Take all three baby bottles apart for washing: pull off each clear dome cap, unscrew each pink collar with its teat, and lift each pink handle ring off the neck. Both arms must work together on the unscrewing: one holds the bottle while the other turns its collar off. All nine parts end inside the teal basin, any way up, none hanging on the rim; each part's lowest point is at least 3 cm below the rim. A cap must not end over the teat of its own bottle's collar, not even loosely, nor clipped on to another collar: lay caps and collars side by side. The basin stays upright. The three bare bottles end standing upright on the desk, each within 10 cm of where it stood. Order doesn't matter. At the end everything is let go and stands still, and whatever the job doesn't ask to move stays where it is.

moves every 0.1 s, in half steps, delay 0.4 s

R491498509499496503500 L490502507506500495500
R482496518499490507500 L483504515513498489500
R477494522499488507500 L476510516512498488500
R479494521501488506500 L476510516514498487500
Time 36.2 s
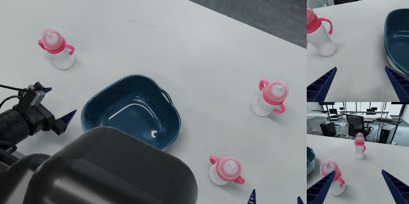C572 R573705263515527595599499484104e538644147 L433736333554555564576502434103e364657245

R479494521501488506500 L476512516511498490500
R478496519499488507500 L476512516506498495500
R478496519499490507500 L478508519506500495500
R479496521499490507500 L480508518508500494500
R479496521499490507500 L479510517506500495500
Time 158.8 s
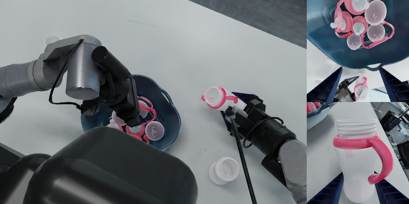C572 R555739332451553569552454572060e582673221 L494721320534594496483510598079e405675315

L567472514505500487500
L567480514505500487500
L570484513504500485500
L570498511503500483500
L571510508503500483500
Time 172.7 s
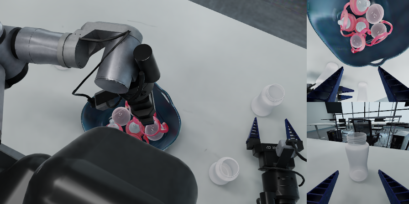C572 R587738318504513599600502496089e554694197 L497715318514599494485508599074e420653329

R498498496498502501500
hold
Le502490504
Le502490504
hold
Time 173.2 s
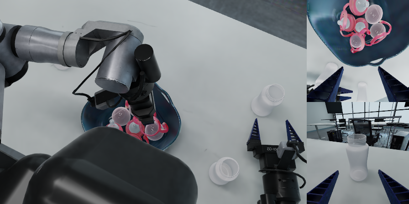C572 R587737317504513599600502496089e554693196 L497715318513599495485507599074e421652330

hold
hold
hold
hold
hold
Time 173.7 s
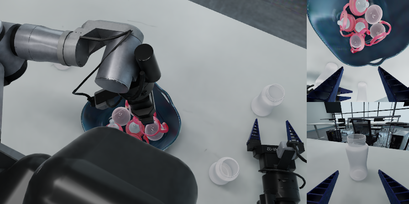C572 R587736317504513599600502495089e554693195 L497715318513599495485507599074e421651330

hold
hold
hold
hold
hold
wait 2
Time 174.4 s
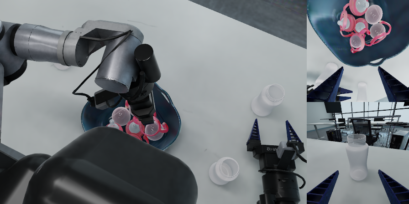C572 R587737317504514599600502495089e554693195 L497715318513599495485507599074e421651330

done
